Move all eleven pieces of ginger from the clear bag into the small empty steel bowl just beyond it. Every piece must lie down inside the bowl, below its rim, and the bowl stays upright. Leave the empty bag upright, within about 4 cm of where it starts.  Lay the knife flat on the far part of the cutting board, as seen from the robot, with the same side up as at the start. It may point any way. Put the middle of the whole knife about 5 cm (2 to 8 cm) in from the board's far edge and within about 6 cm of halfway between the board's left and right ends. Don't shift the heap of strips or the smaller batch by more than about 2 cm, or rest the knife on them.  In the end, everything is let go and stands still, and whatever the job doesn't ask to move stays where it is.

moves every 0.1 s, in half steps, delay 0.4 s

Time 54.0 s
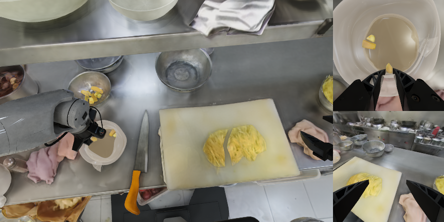C565 R602637296460558571587499549089e609605174 L427689304494600502472500404028e398573251

L500502500502500500488
L500502500502500500488
L500502500500500500488
hold
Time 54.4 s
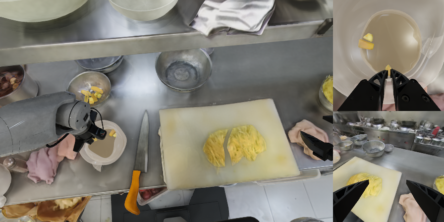C565 R602637296460558571587499549089e609605174 L427691304493600501472500404013e399574252

hold
L502462498
L506422497
L508390525510524497490
L506378543518548496490
L500414574524562498490
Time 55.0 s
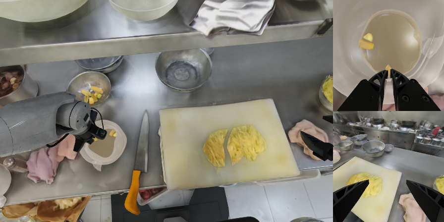C565 R602637296460558571587499549089e609605174 L427689303493600500471498404013e398572250

L498454598528572500490
L495482604528572506490
L495494604527572508490e506516523
L494514616521554508490e522524554
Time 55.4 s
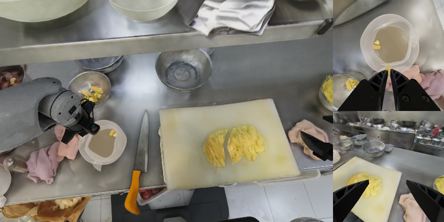C565 R602637296460558571587499549089e609605174 L429669311498599512442509419013e397566244

L491532628515534507490
L494554600505518506490
L494570566
L497564534
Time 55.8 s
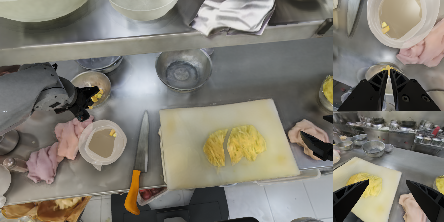C565 R602637296460558571587499549089e609605174 L428667335505595531410518459013e399568249

L499548516
L501524508500502500514
L502508504502502500512
L502500502502500500509
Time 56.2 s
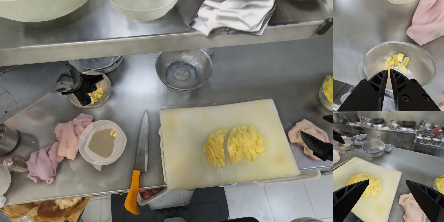C565 R602637296460558571587499549089e609605174 L426678351504594533407516467013e406573261

hold
hold
hold
hold
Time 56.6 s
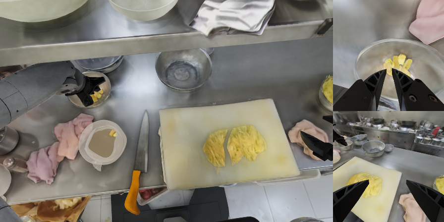C565 R602637296460558571587499549089e609605174 L426681352504594534407516467024e408576264

hold
hold
L499464486
L498428472
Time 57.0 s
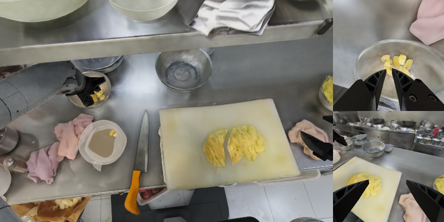C565 R602637296460558571587499549089e609605174 L426681352504594534407516467024e408576263

L512424431500518502500
L527440392499534506500
L534470378497556512500
L538486387497572514500
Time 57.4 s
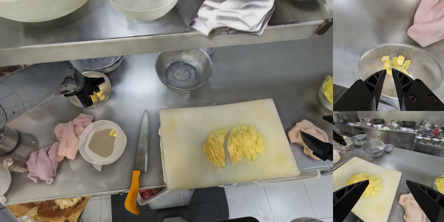C565 R602637296460558571587499549089e609605174 L426675348504594533407516467024e405573258

L537500389497576512500
L539504389499576510500
L534514403499558508500
L531524416500542504500
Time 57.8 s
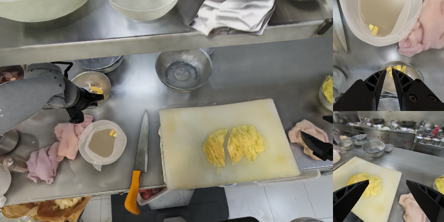C565 R602637296460558571587499549089e609605174 L433668324508596528400506507024e396568243

L518516453498522502500
L505506484e500494496
hold
hold
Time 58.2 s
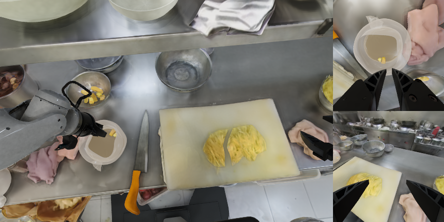C565 R602637296460558571587499549089e609605174 L440671304513596523414499550024e390571233

hold
hold
L507526509496502504500
L514554519492502505500
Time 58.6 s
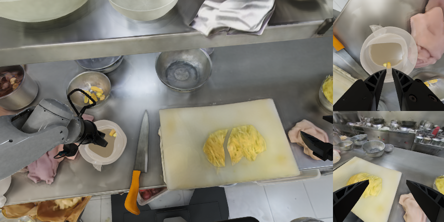C565 R602637296460558571587499549089e609605174 L440672302513597522415500552024e391571233

L513570515489502507500
L507576509492502505500e538502577
L506558502496502504500e526506552
L500542496
L502528500
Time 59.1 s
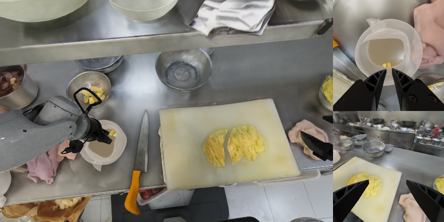C565 R602637296460558571587499549089e609605174 L443680306511598518415500552024e394570241

L502522502
L503514506
L505508510
L509502515
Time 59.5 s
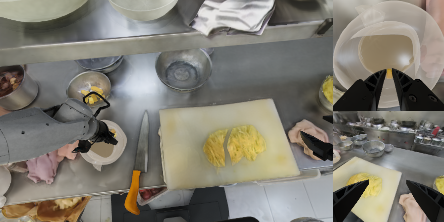C565 R602637296460558571587499549089e609605174 L444689307510598517415500553024e398571250

L509502515
L505502508500500500476
L504502504498500500476
L502500502498500500489
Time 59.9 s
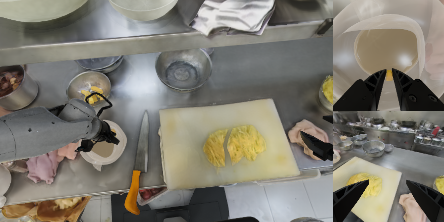C565 R602637296460558571587499549089e609605174 L445690309510598516415500553024e400572253

L502500500500500500490
L500500498500500500490
hold
hold
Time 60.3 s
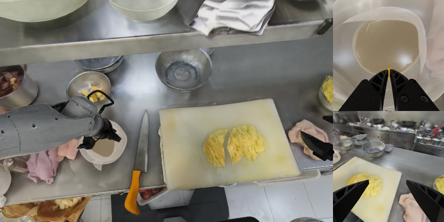C565 R602637296460558571587499549089e609605174 L445691310510598516415500553011e401572254

hold
L497464494
L493426487
L483390509506486497490
L476374524510474495490
L463410577519452492490
L454454621525436488490e509488511
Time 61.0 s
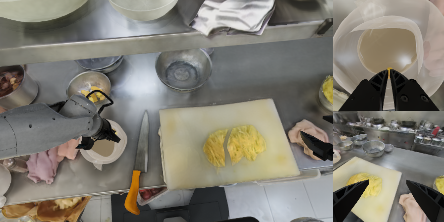C565 R602637296460558571587499549089e609605174 L445684308510598515415500553011e399569250

L445486632521434488490e519502538
L447500628517440485490
L451522626511462489490
L454538623504484496490
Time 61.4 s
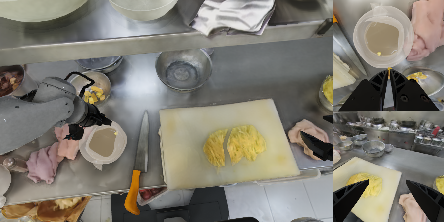C565 R602637296460558571587499549089e609605174 L438666322509595530402503521011e397565244

L468556590
L483568557
L492562527
L499546516
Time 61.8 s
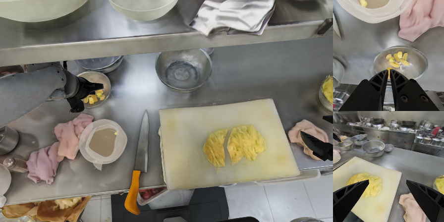C565 R602637296460558571587499549089e609605174 L427668350507591541401511492011e402569254

L501524508498500500517
L504510502500500500517
L504500502500500500512
Le508492505
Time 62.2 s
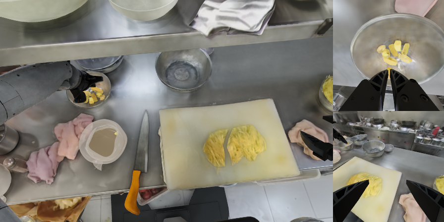C565 R602637296460558571587499549089e609605174 L424679358506591541401510492011e408575264

hold
hold
hold
hold
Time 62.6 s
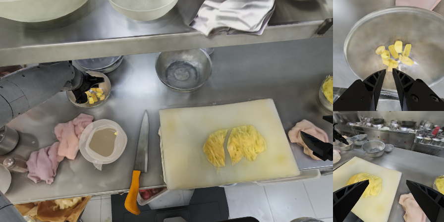C565 R602637296460558571587499549089e609605174 L424680358506592540401510491026e409576265

hold
hold
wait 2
L500464482
L497428462
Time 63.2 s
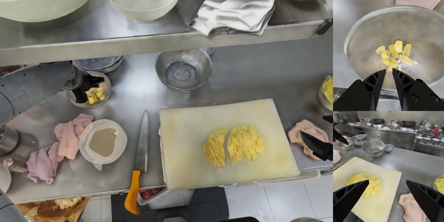C565 R602637296460558571587499549089e609605174 L424680358506592540401510492026e409575265

L518426423500516502500
L542446387496530506500
L557474372491554511500
L562488381491574513500
L562500381489580511500
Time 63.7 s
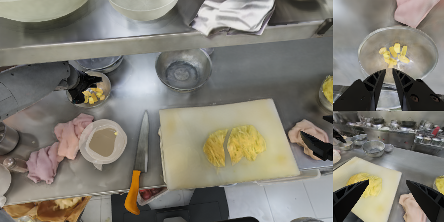C565 R602637296460558571587499549089e609605174 L426670350506592539400508497026e405569258

L560504383491580509500
L551516400496560506500
L545526413496544502500
L526518450498522500500
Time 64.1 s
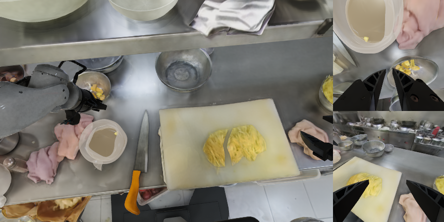C565 R602637296460558571587499549089e609605174 L439668323514595526411501545026e399563246

L507504485
hold
hold
hold
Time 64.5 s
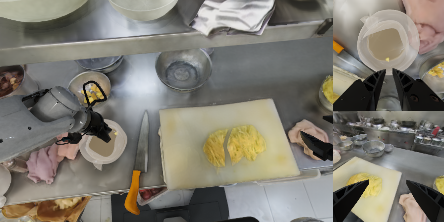C565 R602637296460558571587499549089e609605174 L447672306519597518431500573026e397562241

hold
L505528506496500506500
L511556515491500509500
L513570511491502507500
L511574507494502505500
L510558501494502503500
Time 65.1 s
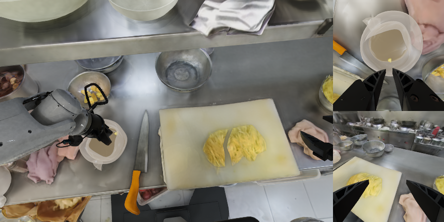C565 R602637296460558571587499549089e609605174 L448673307518597518430499572026e398563244

L508540499
L506528502
L504522502
L502514500500500500474
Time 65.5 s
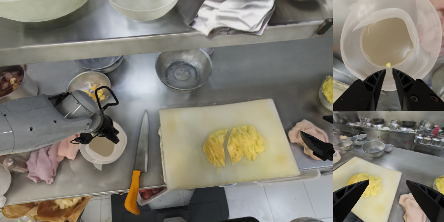C565 R602637296460558571587499549089e609605174 L450686310514598513431500572026e403566254

L502506500500500500474
L502502500500500500487
L502502500500500500490
L500502500500500500490
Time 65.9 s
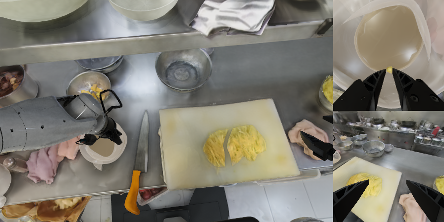C565 R602637296460558571587499549089e609605174 L450690310514598513431500573013e405569258

L500502500500500500490
L494464496
L489426489
L475390508506478499490
L464376523508454497490
L451412554513436493490
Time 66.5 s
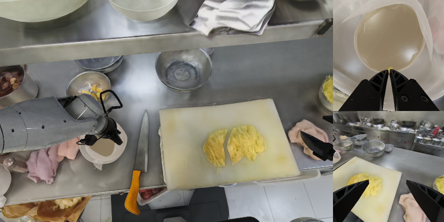C565 R602637296460558571587499549089e609605174 L450689309514598512431501572011e404567255

L443452582515424491490
L435482587511422489490e505498508
L434494591511424487490e508504521
L426514598509444491490
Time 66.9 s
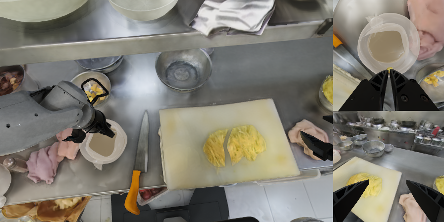C565 R602637296460558571587499549089e609605174 L443668313511597520413500549011e400562246

L425528608507464493490
L443550586502482496490
L465566559
L485560531
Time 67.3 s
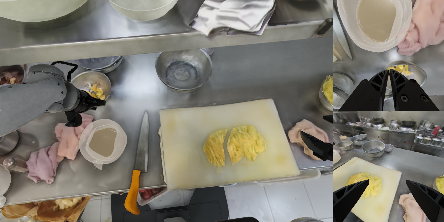C565 R602637296460558571587499549089e609605174 L429667333506594533400507499011e401563248

L495544518
L499524508498502500514
L500510502500502500512
L502500500500500500509
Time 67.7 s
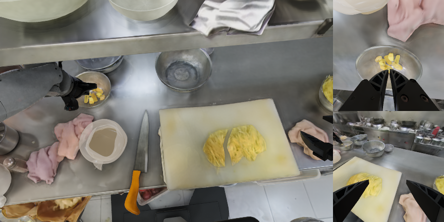C565 R602637296460558571587499549089e609605174 L420677347505594534401509491011e405570258

hold
hold
hold
hold
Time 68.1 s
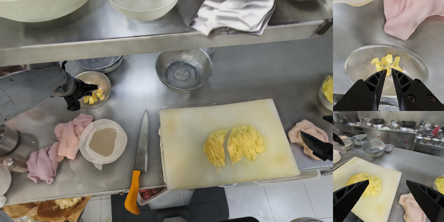C565 R602637296460558571587499549089e609605174 L420680348505594534401508491022e406572261

R481506516497484492460 L499460486
R461510531493468485460 L496422472
R436516543492452477472 L483406434504498498540
R422520550490444473491 L475414396504498498540
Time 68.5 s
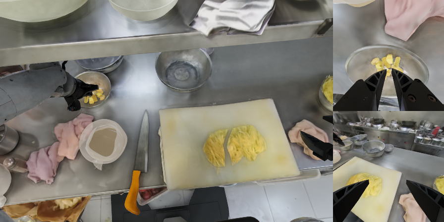C565 R602637296460558571587499549089e611604177 L420680348505594534401508491022e405571258

R408522548490440473500 L475442390502498498540
R406524544492440473500 L482462408504500498534
R399526536492438475500 L490482449502500498521
R393526529492438475500 L501490490502498496508
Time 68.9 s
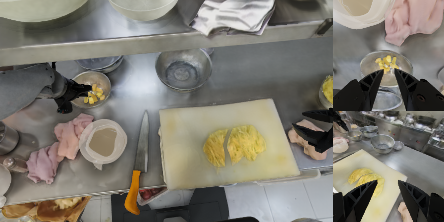C565 R590640304450569553567491574048e621599192 L417665333504595532401507491055e399566246

R388528521494438475500 L500496502
R384530516494438475500
R379532506494438477500
R374532497496436480500
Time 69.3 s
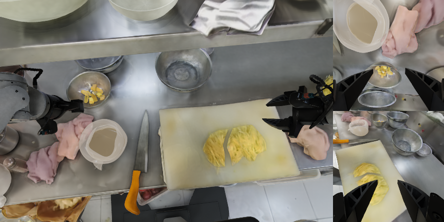C565 R570646311447581525526487596048e629594221 L415660322505594534401508491089e391567229

R371534483498436480500
R368536475500436480500
R365538463500436482500
R365538455502438482500
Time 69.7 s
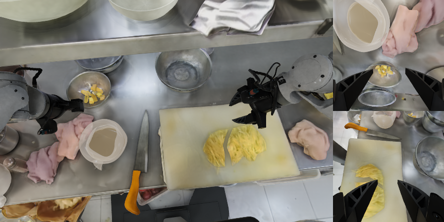C565 R546652312456590500479490597048e623592252 L415660321505594534401508491089e391567229

R370536445503440484500
R373534435503442486500e365480583
R378532428503444488500e360476565
R382528424507446491500
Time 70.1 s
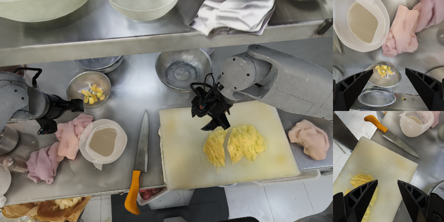C565 R519659306473595484438495578048e604590278 L415660321505594534401508491089e391567229

R387526414507448493500
R389524406506450495500
R411518416506458497500e377484504 Le506488502
R428514426506466499500e398480493 Le506488504
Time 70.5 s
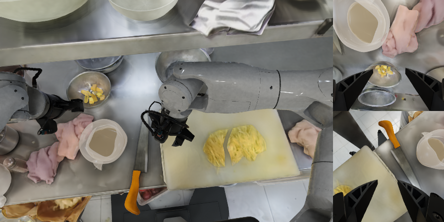C565 R493666292489597480412499547048e577587292 L415660321505594534401508491089e391567229

R463506465504482498500
R491502489
R502500504
hold
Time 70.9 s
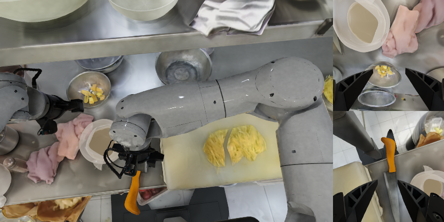C565 R474670274497598482402500518048e554586295 L415661321505594534401508491089e391566229

hold
hold
hold
hold
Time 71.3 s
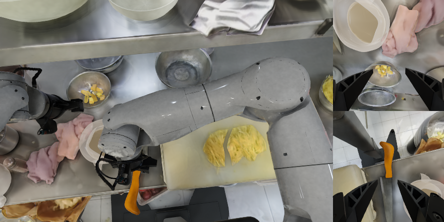C565 R473670273498598482401500515048e549585295 L415661321505594534401508491089e391565229

R498538498
R497576494502502500500
R497588486
R498580482
R499560488
R499540490
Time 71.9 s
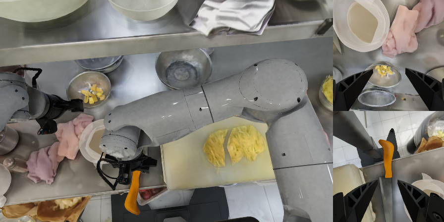C565 R472677273497599483401500516048e548588295 L415660321505594534401508491089e391565229

R498520496500500502460
R498508498500500502460
R500502498500500500467
R500502498500500500472
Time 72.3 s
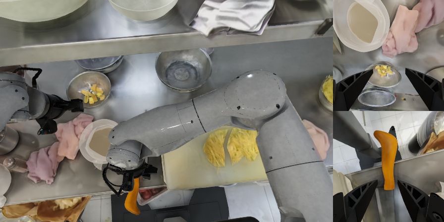C565 R472690271498599483401500516048e545595294 L415660321505594534401508491089e391565229

R498502498500500500472
R498502498500500500472
hold
hold
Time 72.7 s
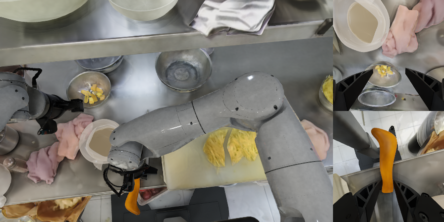C565 R472690271497599483401500516028e545595294 L415660321505594534401508491089e391565229

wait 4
R500470498
R500438498
R511410513500512502490
R526402528500526502490
R548436548500542502490
R563476559502554502490
R573494564500558500490
